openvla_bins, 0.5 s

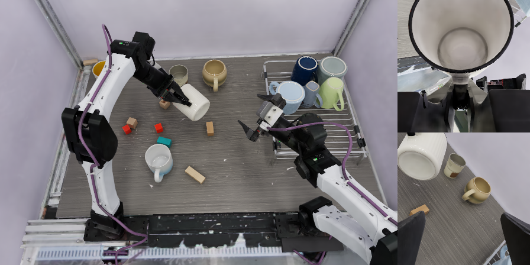R 152 -67 817, -74 -56 37, 57 -82 -12, 89. L -49 -105 878, 66 37 65, 61 -77 -19, 13. Camera 942, -5 -50 -87

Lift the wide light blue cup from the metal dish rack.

163 110 143 97 145 174 255 95 104 164 184 93 156 0
